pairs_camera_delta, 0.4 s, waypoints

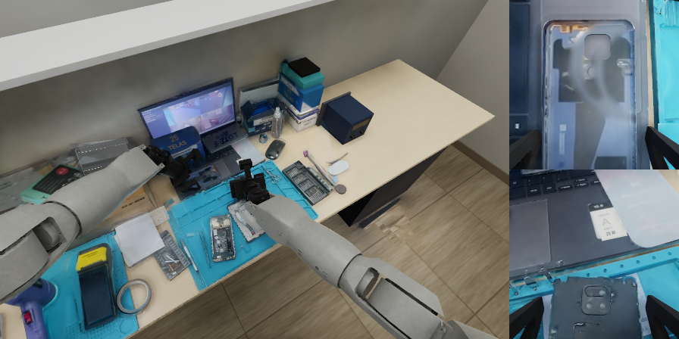R -40 42 964, -26 -27 93, 95 -22 20, 82. L -233 38 949, 41 35 84, 50 69 -53, 87. Base. Camera 816, 0 -59 -81

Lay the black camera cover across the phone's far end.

R: position x=+0 y=+0 z=+2 rotation rx=+0.3 ry=+0.0 rz=+0.1 grip=+1 | L: position x=+0 y=+0 z=+0 rotation rx=+0.0 ry=-0.1 rz=+0.0 grip=+1 | base forward=+0 left=+0 turn_left=+0.0
